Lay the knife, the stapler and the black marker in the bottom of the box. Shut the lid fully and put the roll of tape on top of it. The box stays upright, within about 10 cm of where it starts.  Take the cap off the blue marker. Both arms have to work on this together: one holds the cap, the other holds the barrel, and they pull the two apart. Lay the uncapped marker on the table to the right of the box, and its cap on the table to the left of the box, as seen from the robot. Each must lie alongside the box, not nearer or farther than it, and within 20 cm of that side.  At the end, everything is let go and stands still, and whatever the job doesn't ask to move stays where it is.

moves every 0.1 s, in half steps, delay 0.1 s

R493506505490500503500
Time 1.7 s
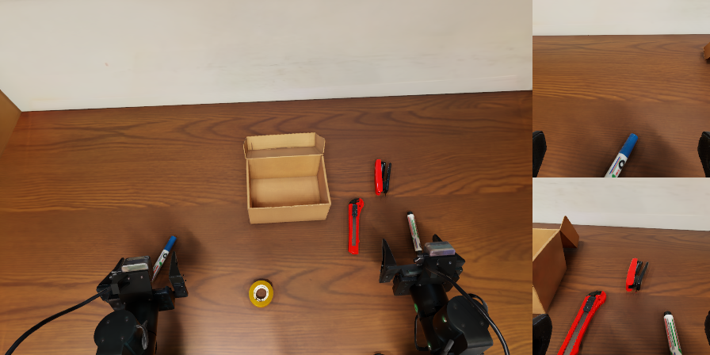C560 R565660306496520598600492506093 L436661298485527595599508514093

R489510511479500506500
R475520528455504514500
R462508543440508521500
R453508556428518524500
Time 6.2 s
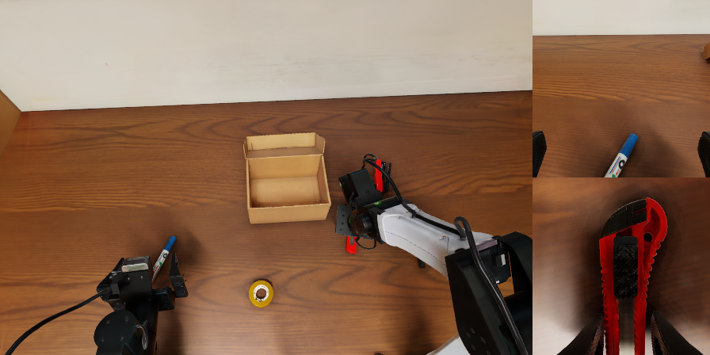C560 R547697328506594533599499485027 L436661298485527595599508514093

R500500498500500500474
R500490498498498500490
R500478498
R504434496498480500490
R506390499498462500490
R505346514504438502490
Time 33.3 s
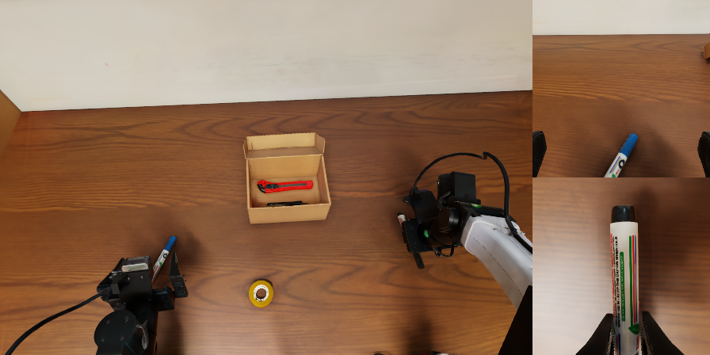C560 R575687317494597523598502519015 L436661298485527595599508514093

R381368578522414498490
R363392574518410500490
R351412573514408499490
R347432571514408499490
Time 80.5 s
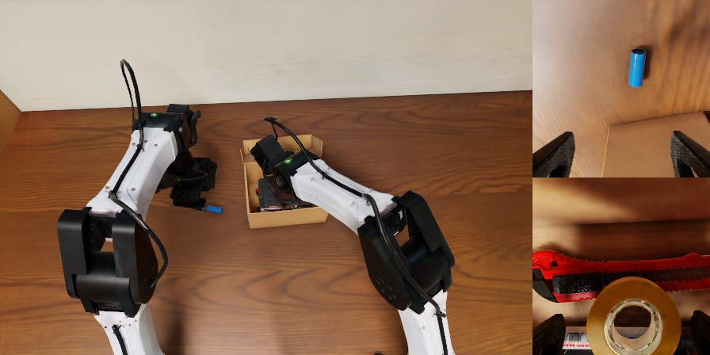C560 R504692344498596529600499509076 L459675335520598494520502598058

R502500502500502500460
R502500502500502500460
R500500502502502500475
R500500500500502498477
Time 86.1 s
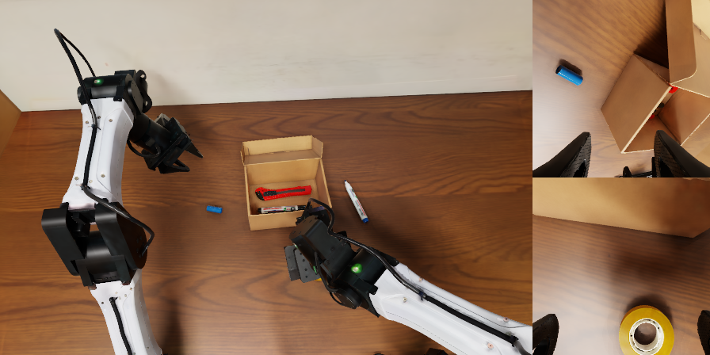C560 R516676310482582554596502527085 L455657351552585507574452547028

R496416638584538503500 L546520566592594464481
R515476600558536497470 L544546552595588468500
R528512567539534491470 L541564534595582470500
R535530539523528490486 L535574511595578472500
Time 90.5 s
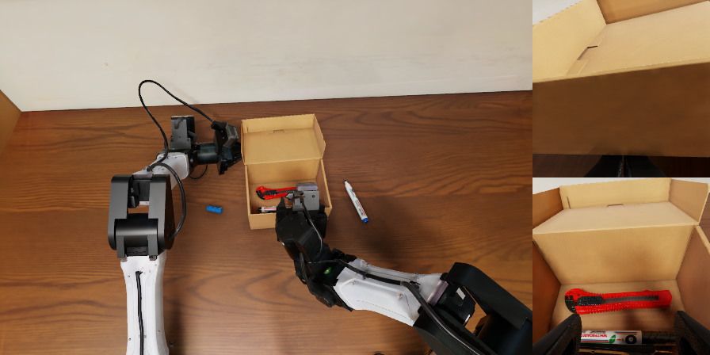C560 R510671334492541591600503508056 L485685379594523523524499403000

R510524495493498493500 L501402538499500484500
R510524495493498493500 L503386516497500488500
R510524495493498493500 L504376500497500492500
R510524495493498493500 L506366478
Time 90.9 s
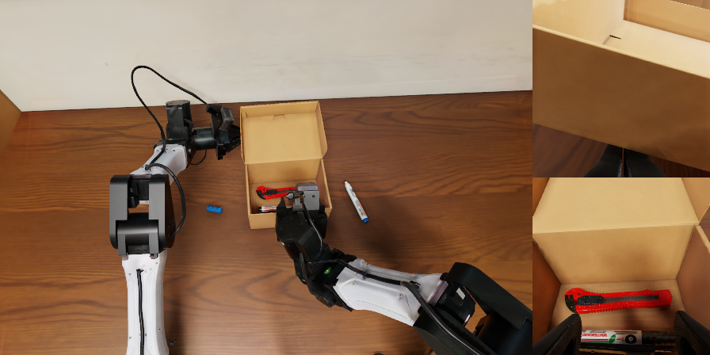C560 R510671334492541591600503508056 L485677384596517523525495403000

R510524495493498493500 L507340464508500497500
R510524495493498493500 L511336443512502501500
R510524495493498493500 L512354429508502503500
R509524495493498493500 L514392437510502505500
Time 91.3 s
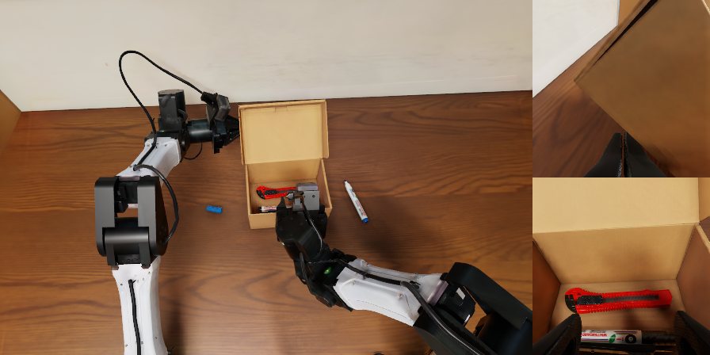C560 R510671334492541591600503508056 L485661379596517523525492403000

R509524495493498493500 L512424451512502505500
R510524495493498493500 L511452469510500503500
R509524495493498493500 L510466481508500503500
R510524495493498493500 L509468487508500503500
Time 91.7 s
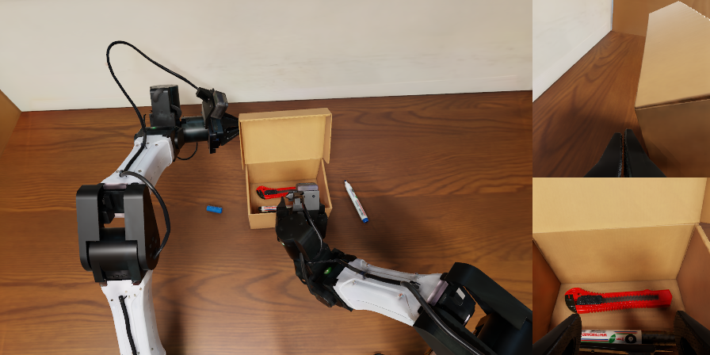C560 R510671334492541591600503508056 L485653373596518523524493403000

R510524495493498493500 L509464491508500503500
R509524495493498493500 L509464491508500503500
R509524495493498493500 L509462491510500503500
R510524495493498493500 L507464493510498503500
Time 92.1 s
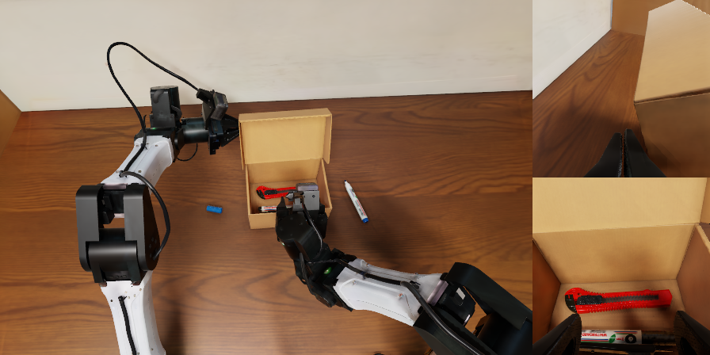C560 R510671334492541591600503508056 L485653372596518523524493403000

R510524495493498493500 L507474495506500503500
R510524495493498493500 L506492499
R509524495493498493500 L506506503
R510524495493498493500 L504504504
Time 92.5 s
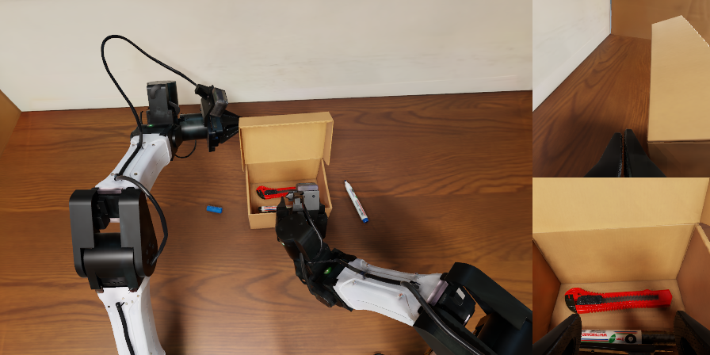C560 R510671334492541591600503508056 L486648371596518523524497403000

R510524495493498493500 L502504504
R510524495493498493500 L500504504
R510524495493498493500 L500504504
R509524495493498493500 L500504504
R509524495493498493500 L500504504
R510524495493498493500 L500502504
R510524495493498493500 L500504504
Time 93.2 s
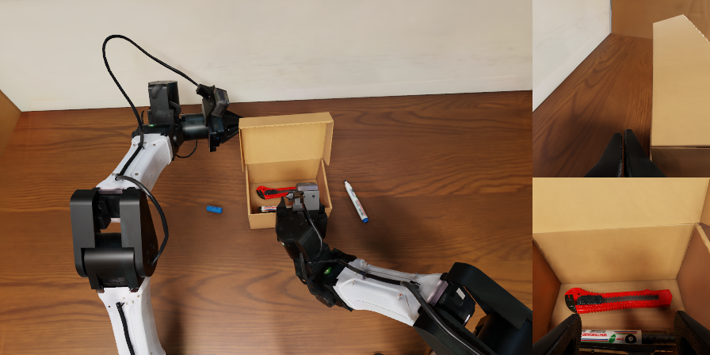C560 R510671334492541591600503508056 L486648371596518523524497403000

R510524495493498493500 L500504504
R510524495493498493500 L500508502
R509524495493498493500 L498508502
R510524495493498493500 L498510502
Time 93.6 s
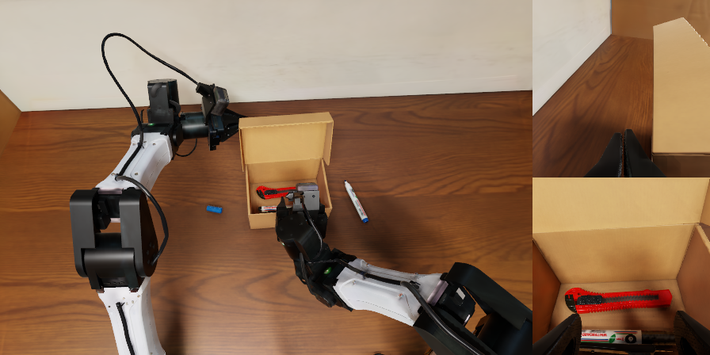C560 R510671334492541591600503508056 L486647371596518523524498403000

R510524495493498493500 L500508502
R510524495493498493500 L500508502
R510524495493498493500 L500506500
R509524495493498493500
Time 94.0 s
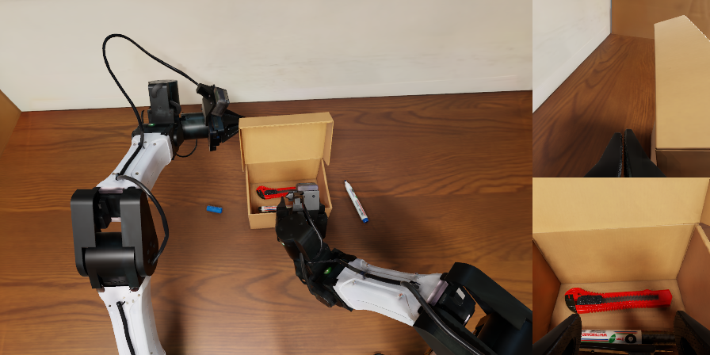C560 R510671334492541591600503508056 L486648371596518523524497403000

R509524495493498493500
R510524495493498493500
R510524495493498493500 L501500488
R510524495493498493500 L502496476500498504500
R509524495493498493500 L507496440497498510500
R509524495493498493500 L512484409499500516500
R510524495493498493500 L516468393507502517500
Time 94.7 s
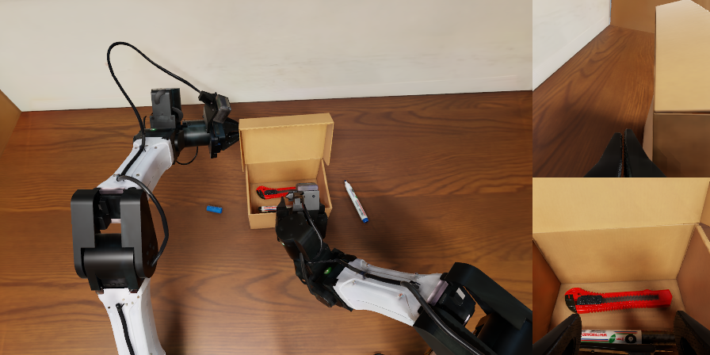C560 R510671334492541591600503508056 L486653367595523523526490404000

R510524495493498493500 L516462393517504516500
R509512495493498493500 L513484399515502511500
R510500495493498493500 L508508406509502509500
R509472487495498493500 L507520424505500509500
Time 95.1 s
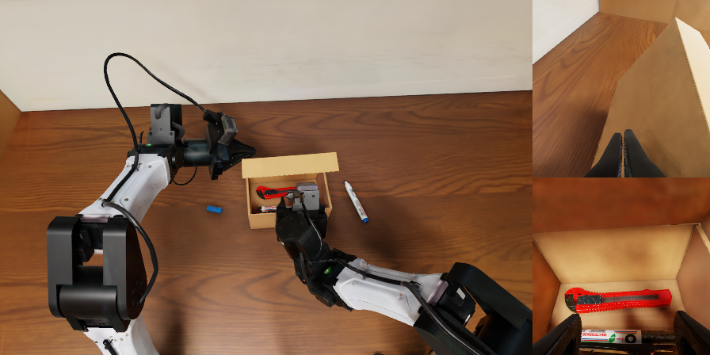C560 R510671334492542591600502508056 L489651351593529522525494403000

R510442479 L508520436503500508500
R508432453 L508516451505500512500
R504420434505500509500 L510514457505500514500
R502430414499494510500 L510516461503500516500
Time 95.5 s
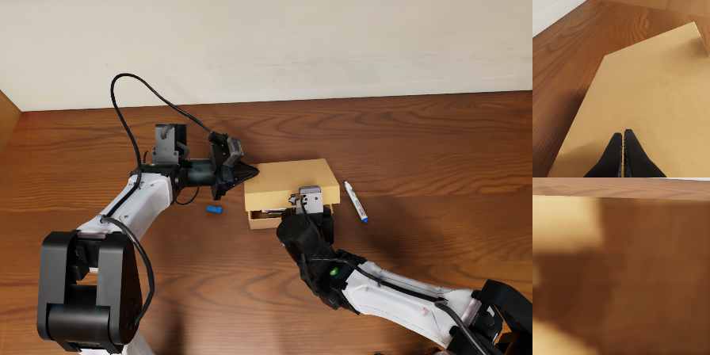C560 R515671328497550586599492509056 L490657343591534522525495403000

R507444404489492511500 L510520461500500518500
R516466407467488509500 L507524464500500520500
R518482409449484510500 L507526466502500520500
R508492410430482518500 L507532470504500520500
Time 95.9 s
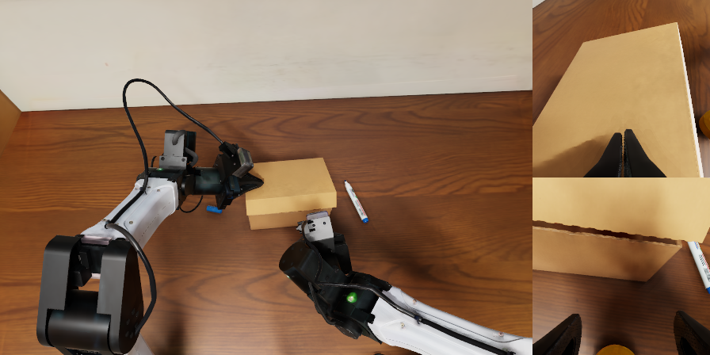C560 R523673309502567574596479517056 L492662338588543520525494403000

R490490415421484527500 L506538472502500520500
R473480437437492535537 L506542476500500520500
R460474458455494536537 L506548478498500518500
R453466484479494534518 L502544480499500516500
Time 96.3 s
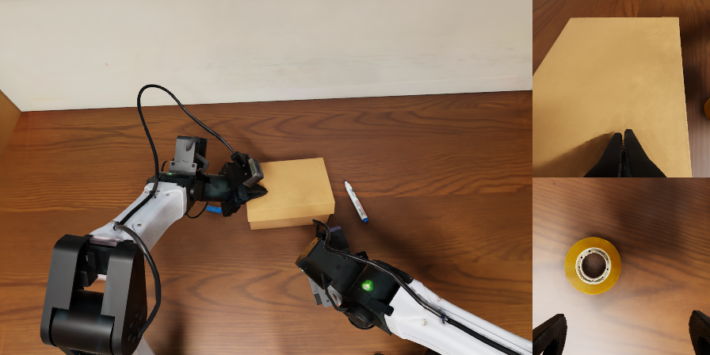C560 R531679293504592538594484529083 L494668336583552520525497403000

R454464502493496530500 L500540480497500512500
R459462510502498526500 L497530486497500508500
R464460517506500523500 L497524486
R466458519508500521500 L497518486
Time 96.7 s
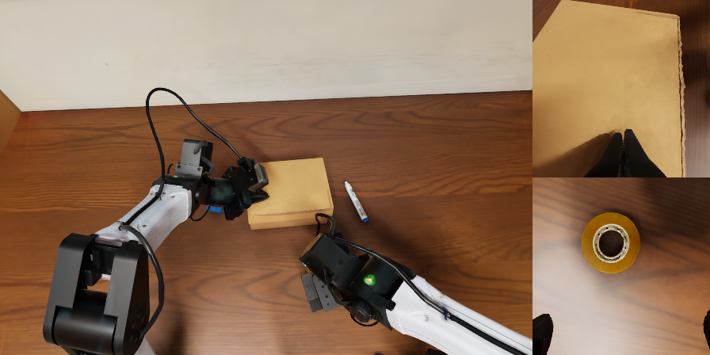C560 R529680290499596529595492531092 L495671335580556520525499403000

R466458519508500521500 L497518486
R472464518509500517500 L497518486
R483472513507500513500 L497518486
R489482507505500509500 L497518486
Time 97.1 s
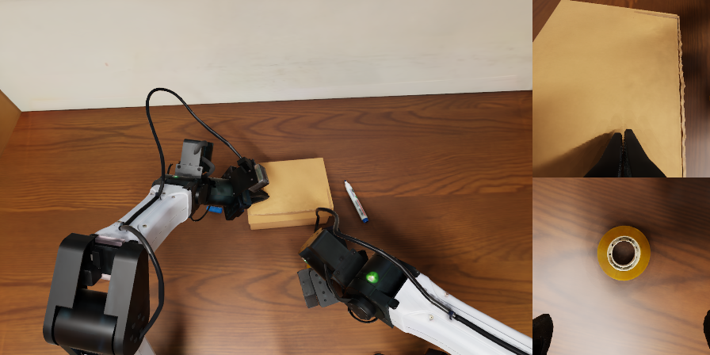C560 R526677291493595530595497531092 L495671335581556520524499403000

R496490504 L497518486
R498496502 L497516488494498503500
L497516488494498503500
L497516488494498503500
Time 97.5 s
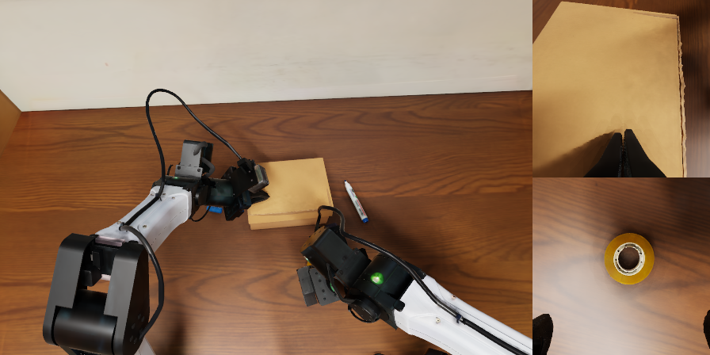C560 R525675292490594532595499531092 L495671335581555520524500403000

L497516488494498503500
L497516488494498501500
L497516490494498501500
L497516488492498503500
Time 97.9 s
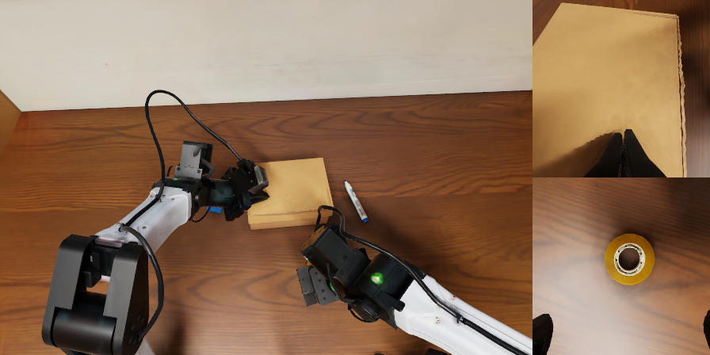C560 R525675292490594532595499531092 L495671335581555521524502403000

L497516490492498503500
L497514490492498503500
L497514490492498503500
L497514490492498503500
L497514490492498503500
L497514490492498503500
L497514490492498503500
R499516510 L497500490492498503500
R496532518 L497486490492498503500
R498570528 L477454488489486507500
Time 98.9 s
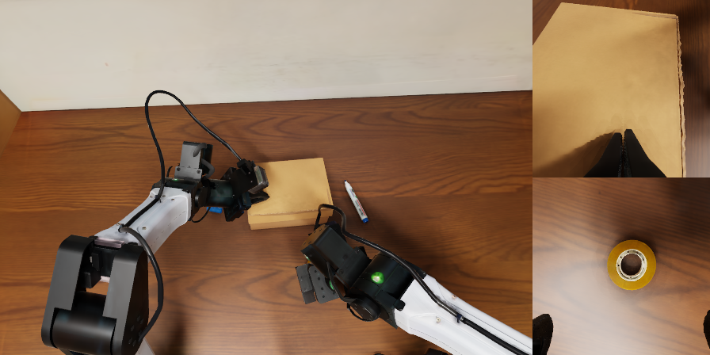C560 R524674294488593534595501531092 L495671334581555520524500403000

R503608530491498491500 L459422492493472509500
R515630513485498487500 L416408495495446516500
R518628498485496487500 L380398493498424518500
R517598485485496489500 L350420489496406518500
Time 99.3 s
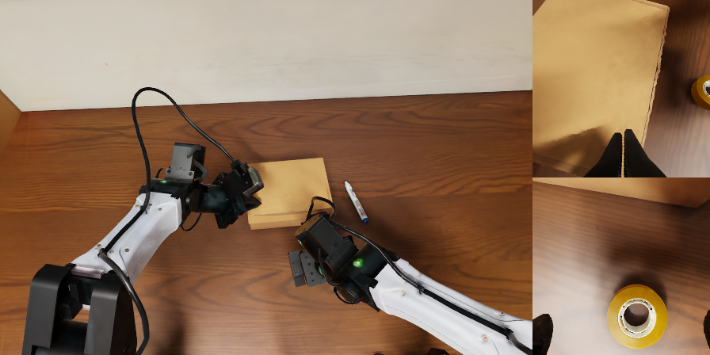C560 R521685303486591538595502530092 L487666329572564525538494408000

R520576478485496489500 L341446486495400516500
R520552476487498491500 L369472488493414509500
R518542474489498491500 L398480495493432505500
R520538474489498493500 L440478503500456502500
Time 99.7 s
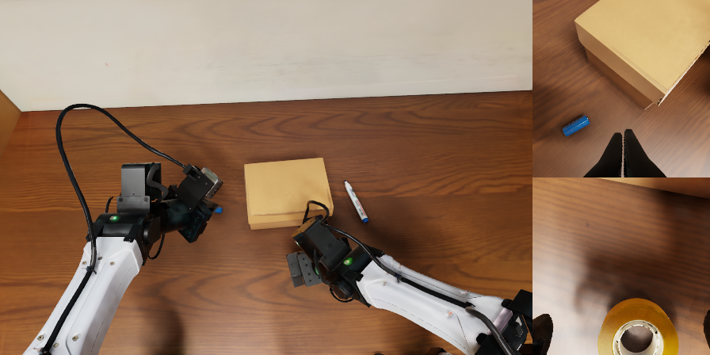C560 R521692304487592537595501531092 L466661324548572550574497433000

R518536474489498493500 L467472507504474498500
R521536472489498491500 L483468509506486497500
R518534474489500493500 L489464511508492497500
R514528477491500493500 L491462511510494497500
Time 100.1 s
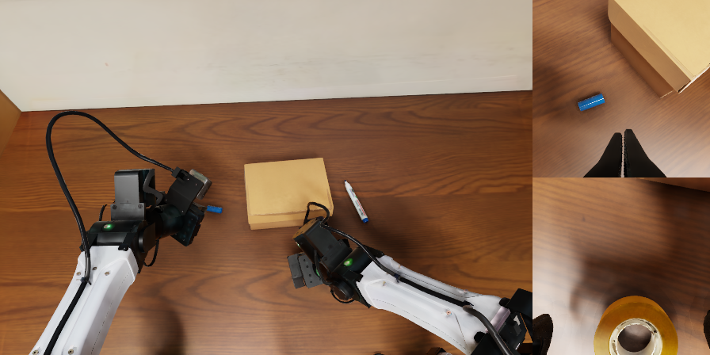C560 R522694303488593535595500531092 L461663323540575552582496443000

R507516487494500497500 L493462511510494495500
R503508492 L495464512510496497500
R502504496 L499472510508498497500
L501478510506500499500
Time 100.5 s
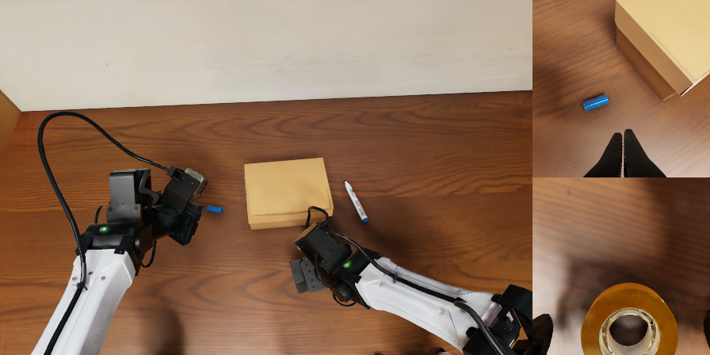C560 R523697301490594532595499531092 L460661323539574555583497445000

L501480510
L501482508
L502490504
L502496502
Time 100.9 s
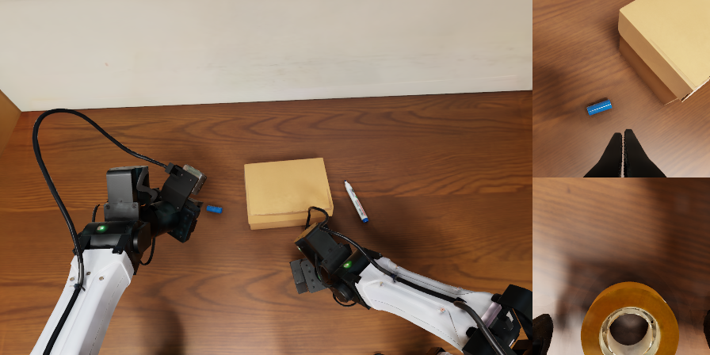C560 R523697301490594532595499531092 L459658325539573556584498445000

hold
hold
hold
hold
hold
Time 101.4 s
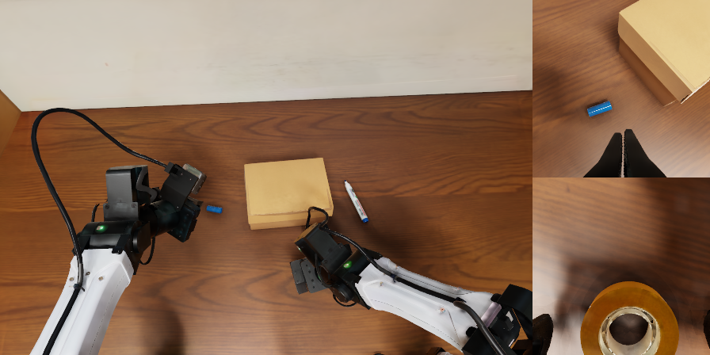C560 R523697301490594532595499531092 L459658325539573557584497445000

R500500500500500500460
R500500500500500500460
R500500500500500500460
R500500500500500500475
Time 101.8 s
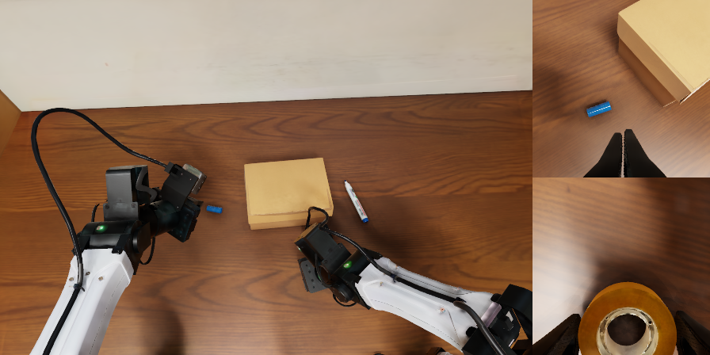C560 R523697301490594532595499531055 L460658325539572556584497445000

R500500500500500500476
R500500500500500500476
R500484502
R498470502
R493432515502502500490
R483394533504504502490
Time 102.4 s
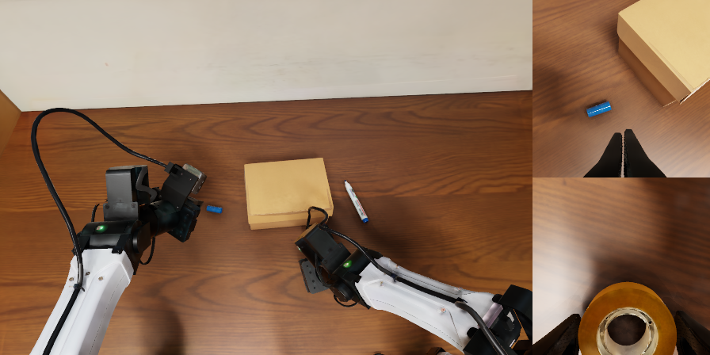C560 R525696299493596529595498531055 L460658325539572556584497445000

R460350569511506509490
R449328594517510514490
R446340608517510514490
R448368612513510509490
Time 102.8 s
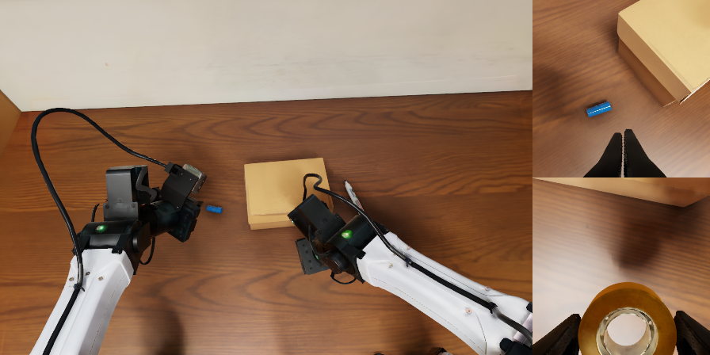C560 R521677307494596528596497529055 L460658325539572557584497445000

R447416626508510505490
R442446637506510503490
R443478640506510503490
R446500632504508502490
